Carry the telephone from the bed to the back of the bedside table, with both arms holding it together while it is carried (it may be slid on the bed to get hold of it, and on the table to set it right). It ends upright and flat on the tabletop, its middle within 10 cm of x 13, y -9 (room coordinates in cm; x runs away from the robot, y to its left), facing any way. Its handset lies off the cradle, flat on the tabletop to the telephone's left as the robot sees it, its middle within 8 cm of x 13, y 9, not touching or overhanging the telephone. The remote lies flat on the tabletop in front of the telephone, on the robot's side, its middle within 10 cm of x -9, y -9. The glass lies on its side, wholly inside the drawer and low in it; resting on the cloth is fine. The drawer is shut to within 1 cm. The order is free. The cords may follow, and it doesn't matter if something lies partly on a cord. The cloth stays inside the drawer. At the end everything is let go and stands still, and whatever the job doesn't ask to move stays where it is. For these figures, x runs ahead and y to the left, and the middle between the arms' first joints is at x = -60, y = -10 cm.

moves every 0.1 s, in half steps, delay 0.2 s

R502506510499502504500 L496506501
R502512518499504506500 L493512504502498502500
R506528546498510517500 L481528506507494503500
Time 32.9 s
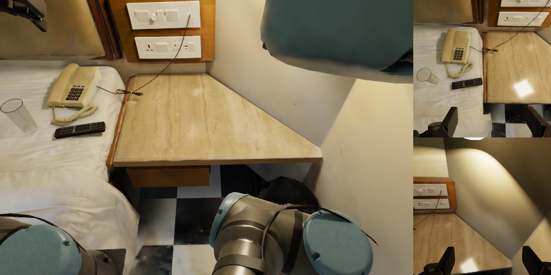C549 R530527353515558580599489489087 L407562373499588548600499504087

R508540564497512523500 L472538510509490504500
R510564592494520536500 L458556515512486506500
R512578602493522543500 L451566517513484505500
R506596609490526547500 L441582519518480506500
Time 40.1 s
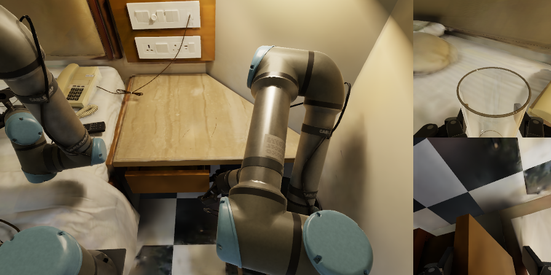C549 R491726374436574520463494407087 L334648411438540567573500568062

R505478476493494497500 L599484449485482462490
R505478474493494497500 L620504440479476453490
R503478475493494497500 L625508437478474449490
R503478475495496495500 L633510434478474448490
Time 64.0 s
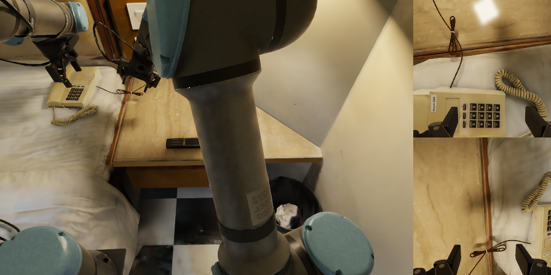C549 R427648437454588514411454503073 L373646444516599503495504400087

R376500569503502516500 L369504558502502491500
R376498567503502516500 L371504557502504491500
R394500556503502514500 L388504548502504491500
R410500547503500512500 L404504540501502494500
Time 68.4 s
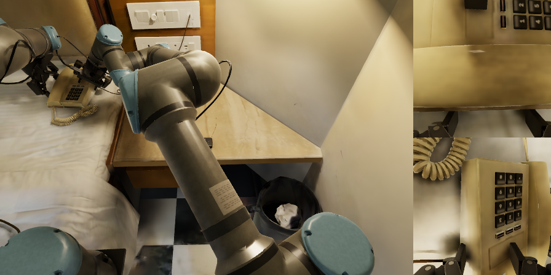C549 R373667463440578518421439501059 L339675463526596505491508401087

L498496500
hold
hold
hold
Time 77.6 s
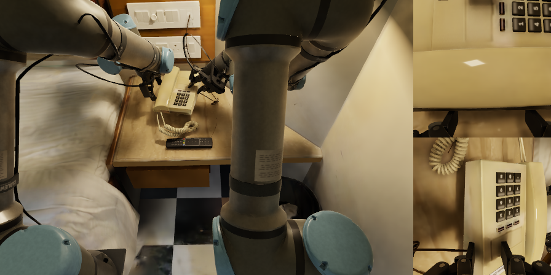C549 R482666453439575524424436507037 L446674456522597506483510402087

R501530524500500502487 L511534522
R502528526500500502487 L512532524
R499524525 L509530523
R498520521 L508528519
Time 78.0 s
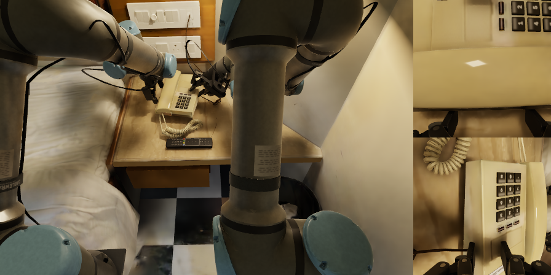C549 R483673457438575525424435507036 L447680460521597506482510402087

R497518515 L507524513
R497516513 L506522509
R496514509 L505518505
R497510507 L505516503
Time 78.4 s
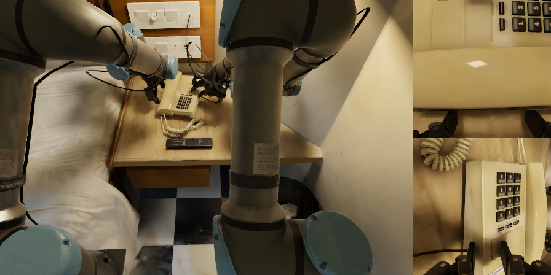C549 R483676461438575525424435507036 L447684464521598506482510402087

R497504505 L506512501
R497500503 L506508499
L506506499
L506504499
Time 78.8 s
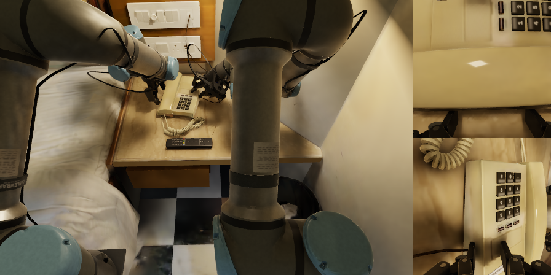C549 R484678462438575525424435507036 L447686465521598506482510402087

L506504499
L505504497
L505504497
L505504497
L505504497
L505504497
L505504497
L505504497
L505504497
R496500499500500500540 L505504497
R496500499500500500540 L505504497
R496500499500500500540 L505504497
R500500500500500500529 L503506497
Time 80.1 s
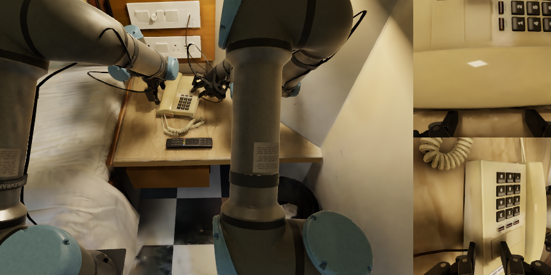C549 R483678462438575525424435507041 L447686465522597506482510402087

R500500500500500500516 L502504498
L502504498
hold
hold
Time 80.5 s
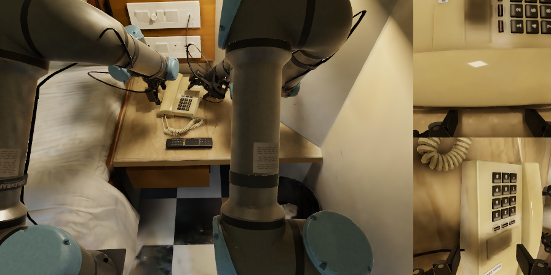C549 R483678462438575525424435507075 L448686465522597506482510402087

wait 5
R504494499 L492496502
R507490496 L482492502
R515476493 L474466502
R521466491 L470438503
R524448488 L463398500
R524438487 L454380494
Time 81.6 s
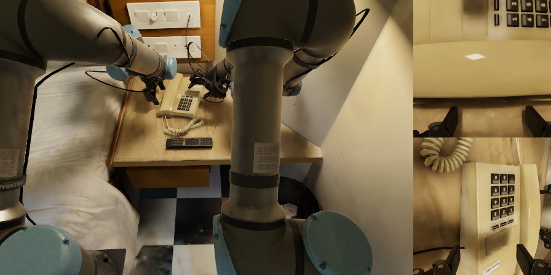C549 R484676461438575525424435507075 L445684464522598505482509402087

R511436487499500494500 L430380479
R498442492497500488500 L412396462
R469458501494502475500 L387426443
R450466507494502464500 L377444435
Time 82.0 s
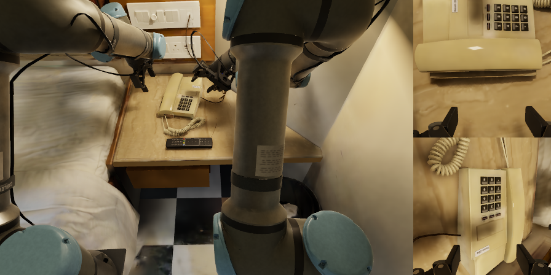C549 R488665459440576524423437507075 L436665461522597505482509402087

R423474511491502451500 L370458431
R411476514488504445500 L370456431
R405476515487504443500 L372456430
R412484511488504445500 L374458430
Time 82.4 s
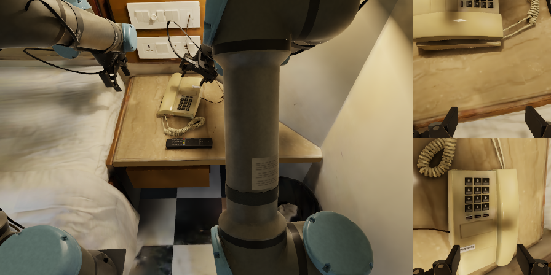C549 R478659460461590521410458511075 L414656449522597505482509402087

R428486510490502455500 L390462438
R440490507492502463500 L404468448
R462496504493502477500 L435476465
R472498502496502482500 L456482477
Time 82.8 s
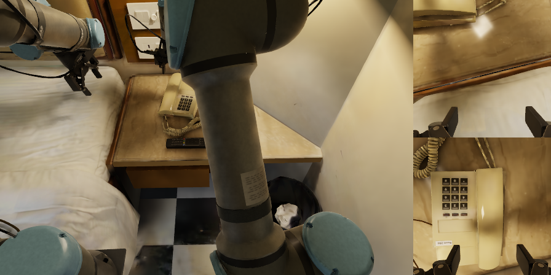C549 R463656463492599515402490515075 L393649437522597505482509402087

R490502500498500492500 L479488490
R496502499 L489492496
L496494501
L496494501
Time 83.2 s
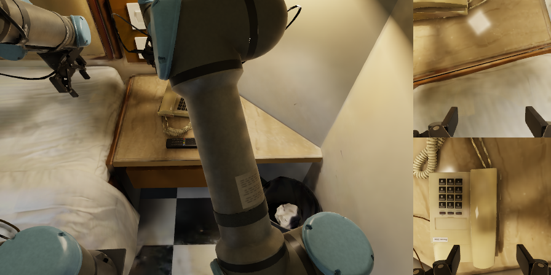C549 R458655463502599513401500516075 L386647433522597505482509402087

L496494501
L496496501
hold
hold
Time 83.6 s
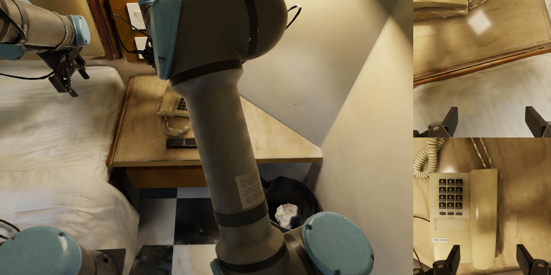C549 R458655463502599512401500515075 L385647433522597505482510402087

hold
R500512500
R502524502
R504556501498502500500
R506578501
R506578499
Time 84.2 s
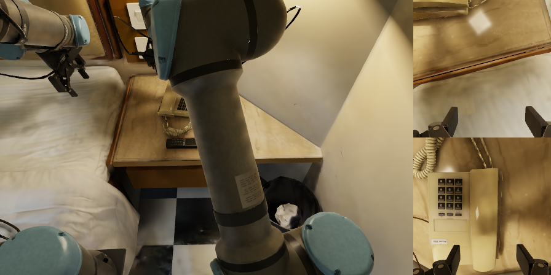C549 R458658463502599513401500515075 L385647433522597506482510402087

R504562499
R502546500500502500500
R500540500
R500532498
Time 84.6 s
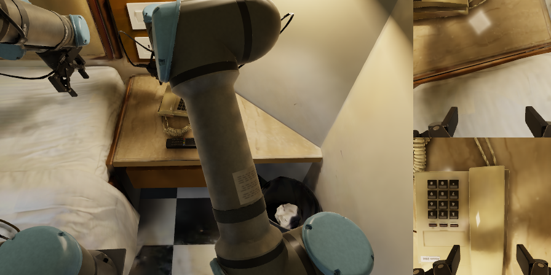C549 R459670464502599512401500516075 L385647433522597506482510402087

R500530498
R502520498
R500510500
hold
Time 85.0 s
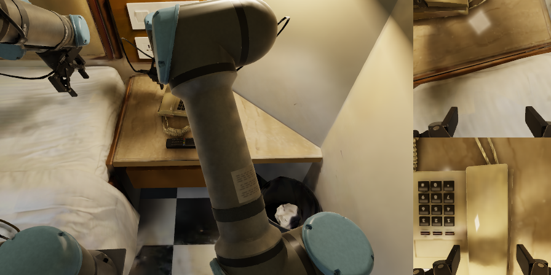C549 R459675463502599512401500517075 L385647433522597506482510402087

hold
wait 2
R500502500500500500460
R500500500500500500460
R500500500500500500460
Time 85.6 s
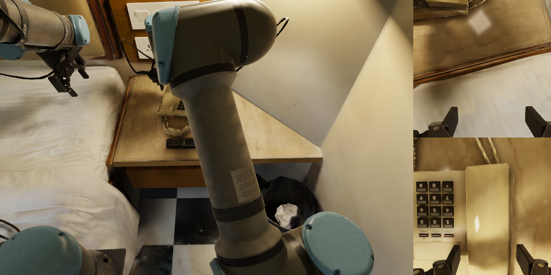C549 R459676463502599512401500517075 L385647433522597506482510402087

R500500500500500500460
R500500498500500500460
R500500498500500500460
R500500500500500500460
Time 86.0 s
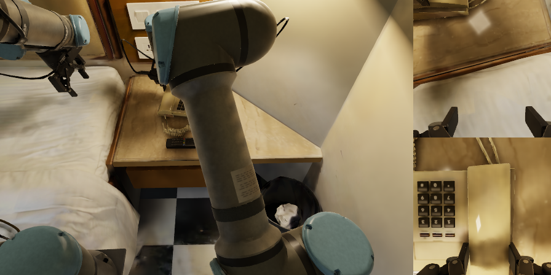C549 R459676463502599512401500517053 L385647433522597506482510402087

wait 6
R498488498
R498476498
R489450498
R480430500
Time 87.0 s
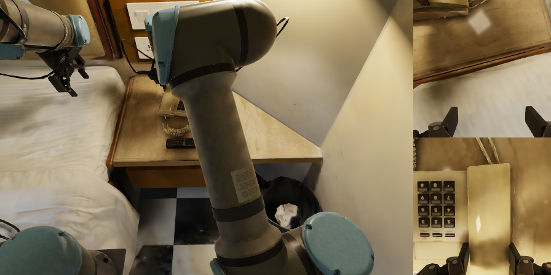C549 R459676463502599512401500517053 L385647433522597506482510402087

R451444499496496501490
R427470496492492502490
R392498491486490503490
R376510487484488502490
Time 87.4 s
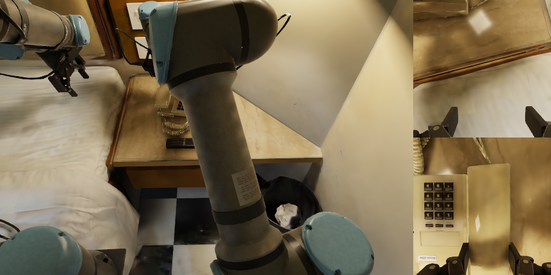C549 R454667463502599510401500516053 L385647433522597506482510402087

R387524488486490501490
R410532489488490501490
R451552492494496501490
R474564495
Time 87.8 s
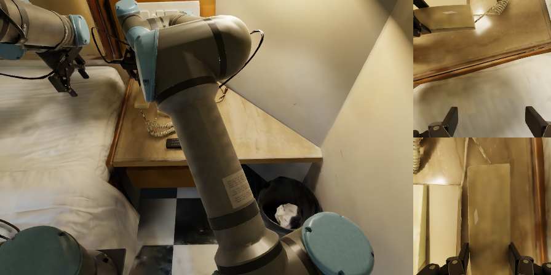C549 R434669461501600501400500509053 L385647433522597506482510402087

R496558499
R496544499
R498526498
R498520498
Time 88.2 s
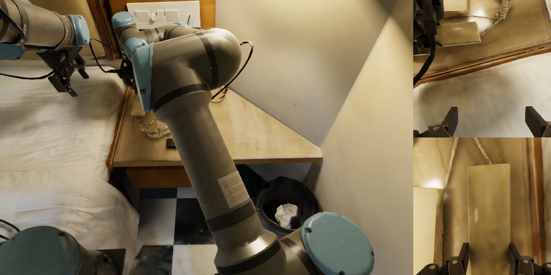C549 R430679461500600499400500508053 L385647433522597506482510402087

R498512498
R498506498
R498500498
R498500498
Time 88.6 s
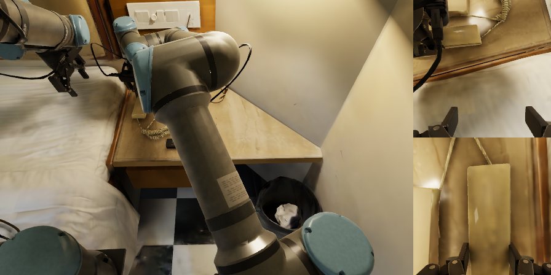C549 R430682461500600499400500508053 L385647433522597506482510402087

hold
R500500498500498500522
R500500498500498500522
R500500498500500500522
R498498500500500500517
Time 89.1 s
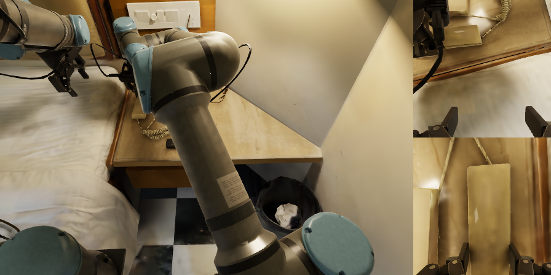C549 R429682461500600499400500508055 L385647433522597506482510402087

hold
hold
hold
hold
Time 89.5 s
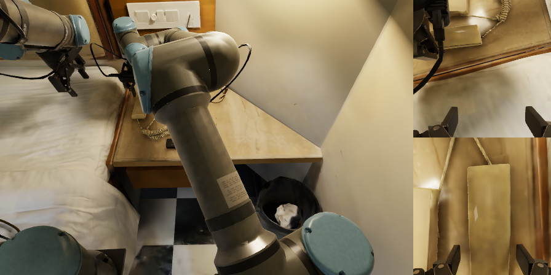C549 R429682461500600499400500507075 L385647433522597506482510402087

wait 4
R500490500
R500480500
R500454500
R500430502
R509410496
R516404490
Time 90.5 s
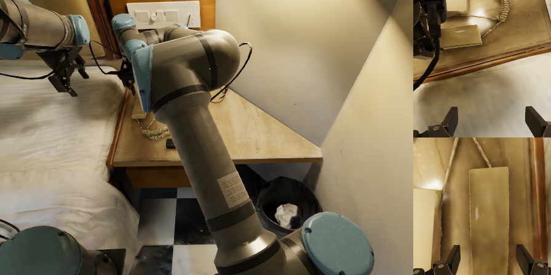C549 R429678460500600499400500507075 L385647433522597506482510402087

R538396477
R555392469
R565390463
R564392463
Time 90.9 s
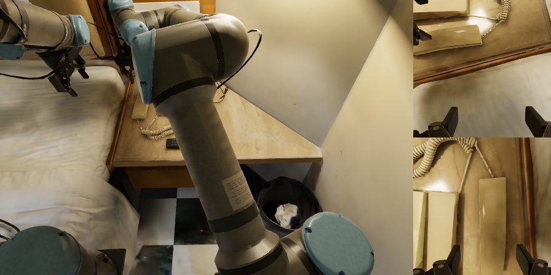C549 R433661458500600499400500507075 L385647433522597506482510402087

R555410469
R545424474
R531450483
R522466489
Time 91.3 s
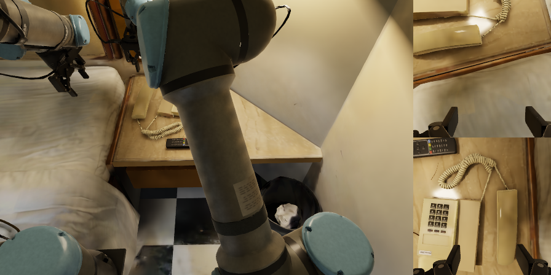C549 R444643451500600499400500507075 L385647433522597506482510402087

R511486495
R506492499
R502496500
R502496502
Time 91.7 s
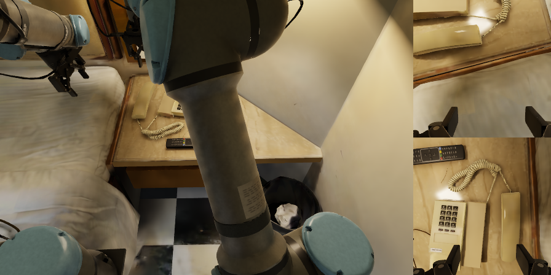C549 R447637449500600499400500507075 L385647433522597506482510402087

R502496502
R502496502
hold
hold
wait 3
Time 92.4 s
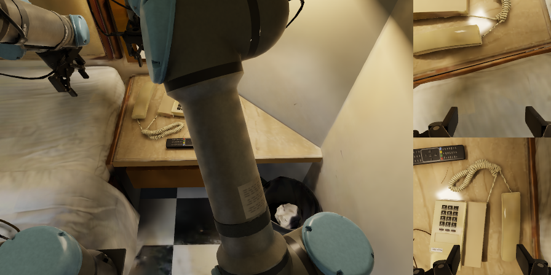C549 R447637449500600499400500507075 L385647433522597506482510402087

hold
hold
hold
hold
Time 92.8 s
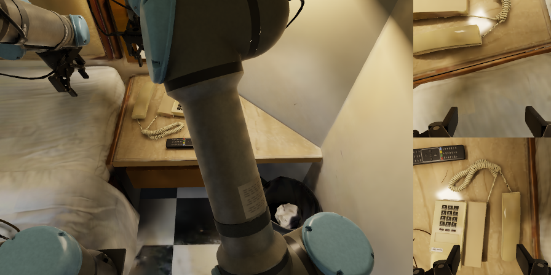C549 R447637449500600499400500507075 L385647433522597506482510402087

hold
hold
hold
hold
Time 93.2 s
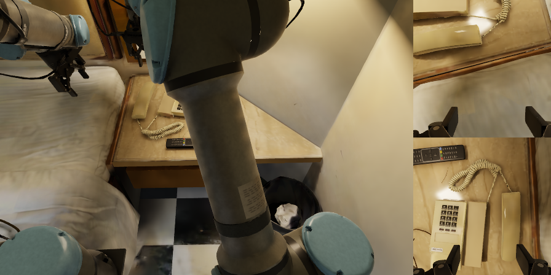C549 R447637449500600499400500507075 L385647433522597506482510402087

hold
hold
hold
hold
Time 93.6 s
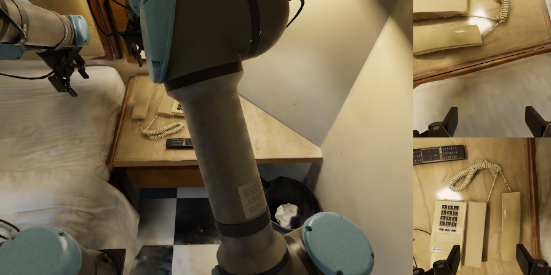C549 R447637449500600499400500507075 L385647433522597506482510402087

done
